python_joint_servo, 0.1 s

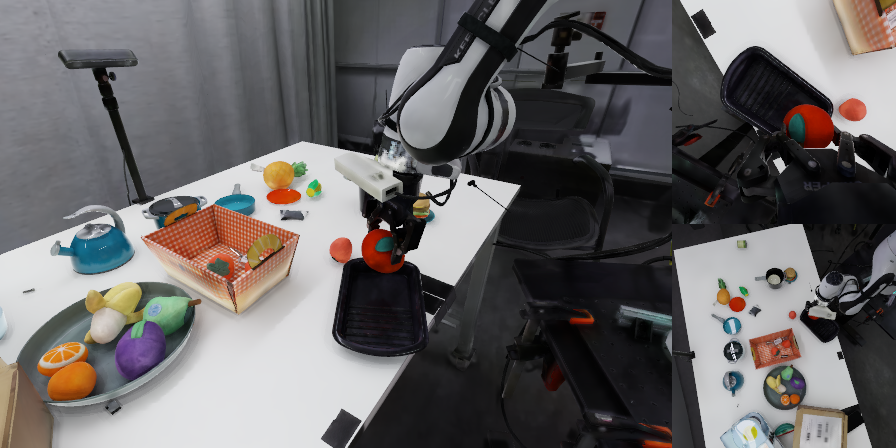R joints -4 13 -13 -142 24 162 104, 477 -164 89, 15 3 -99, 61 -79 7, 71. Camera 487 398 459, 12 -86 -49, -99 -13 -2
arm.servo_j([-0.072, 0.222, -0.235, -2.486, 0.411, 2.835, 1.810])
arm.gripper.move(0.071)

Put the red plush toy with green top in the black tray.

arm.servo_j([-0.111, 0.295, -0.196, -2.455, 0.487, 2.883, 1.755])
arm.gripper.move(0.031)
